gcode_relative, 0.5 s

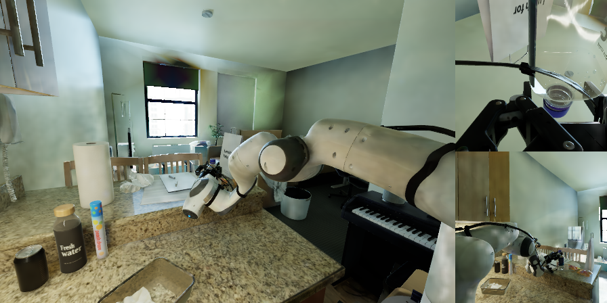R 884 45 274, 69 -61 37, 66 75 0, 60. Camera -10 465 540, 85 -49 -19, -49 -87 3

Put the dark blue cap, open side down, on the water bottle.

G91 G1 X0.3 Y-0.1 Z0.3
